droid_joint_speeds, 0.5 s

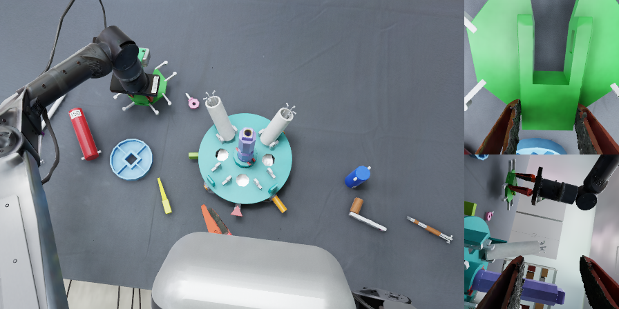R joints -29 166 -43 -145 -73 -45, 263 75 183, 83 55 -6, -6 19 98, 41. L joints -28 151 -112 9 79 -39, 543 288 61, -1 0 -100, -1 -100 0, 38. Camera 159 23 1027, 26 3 -96, 10 -99 0

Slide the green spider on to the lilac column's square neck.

[0.00, 0.00, 0.00, 0.00, 0.00, 0.00, 0.50, -0.08, -0.09, 0.24, -0.04, 0.05, -0.12, 0.71]
